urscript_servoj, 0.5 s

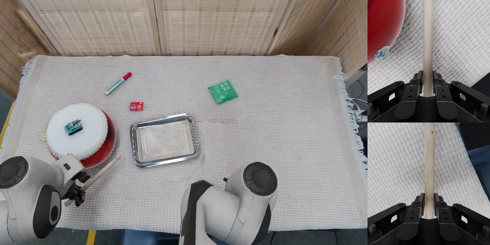R joints 134 27 -102 -167 57 148 48, 303 -155 71, 1 0 -100, -91 42 -1, 15. L joints 9 -12 12 -174 8 162 10, 285 349 70, 0 0 -100, -65 -76 0, 15. Camera 210 -13 871, 39 3 -92, 6 -100 -1
servoj([2.3426, 0.4695, -1.7755, -2.9158, 0.9950, 2.5909, 0.8451]) # right
rq_move(211) # right
servoj([0.1620, -0.2142, 0.2132, -3.0314, 0.1363, 2.8226, 0.1696]) # left
rq_move(210) # left

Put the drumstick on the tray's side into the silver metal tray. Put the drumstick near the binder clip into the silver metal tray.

servoj([2.3571, 0.5091, -1.7954, -2.8990, 0.9881, 2.5371, 0.8587]) # right
rq_move(255) # right
servoj([0.1471, -0.2366, 0.1934, -3.0203, 0.1324, 2.7841, 0.1395]) # left
rq_move(254) # left
